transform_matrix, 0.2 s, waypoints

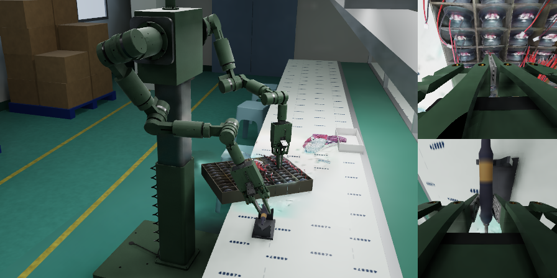R 539 -246 77, 40 18 -90, -90 -12 -42, 25. L 505 220 75, 0 0 -100, -78 -62 0, 1. Base. Camera 825 -1670 898, -32 88 -34, 94 34 0
right matrix: 0.178 -0.899 0.400 0.539 -0.977 -0.115 0.177 -0.246 -0.113 -0.422 -0.899 0.077; gripper: 0.025
left matrix: 0.622 -0.783 0.001 0.505 -0.783 -0.622 0.002 0.220 -0.001 -0.002 -1.000 0.075; gripper: 0.001
base: 0.000 0.000 0.000

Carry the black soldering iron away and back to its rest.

right matrix: 0.176 -0.900 0.399 0.539 -0.978 -0.113 0.177 -0.247 -0.114 -0.421 -0.900 0.088; gripper: 0.013
left matrix: 0.622 -0.783 -0.001 0.505 -0.783 -0.622 0.002 0.220 -0.002 -0.001 -1.000 0.075; gripper: 0.000
